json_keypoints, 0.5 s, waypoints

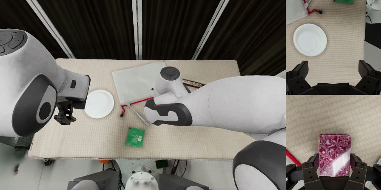R 441 -68 41, -4 1 -100, -95 32 4, 54. L 328 253 312, 1 2 -100, -100 1 -1, 85. Camera 164 26 835, 39 -1 -92, 5 -100 3
{"right": {"points": [446.5, -68.5, 161.2, 476.2, -79.4, 39.7, 406.5, -55.6, 42.9]}, "left": {"points": [327.2, 250.7, 432.1, 275.7, 253.3, 311.7, 380.7, 252.6, 312.6]}}

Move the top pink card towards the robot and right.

{"right": {"points": [369.2, -149.8, 161.0, 398.3, -160.0, 39.7, 331.1, -137.1, 42.5]}}
